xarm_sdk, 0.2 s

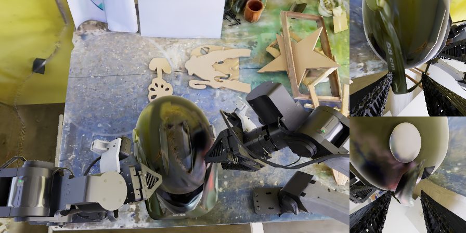R 78 -90 201, -16 70 -69, -14 -71 -69, 60. L 35 67 217, 21 -64 -74, 7 -74 67, 59. Camera -57 13 830, 37 -2 -93, -4 -100 0
right.set_servo_cartesian([77.8, -89.8, 201.3, -135.0, 12.4, 0.9])
right.set_gripper_position(539)
left.set_servo_cartesian([35.0, 67.2, 216.6, 137.8, -6.5, 11.2])
left.set_gripper_position(538)

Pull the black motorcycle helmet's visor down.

right.set_servo_cartesian([47.5, -97.8, 211.2, -135.0, 13.8, 4.1])
right.set_gripper_position(541)
left.set_servo_cartesian([33.2, 64.3, 234.3, 139.7, -6.3, 12.9])
left.set_gripper_position(539)
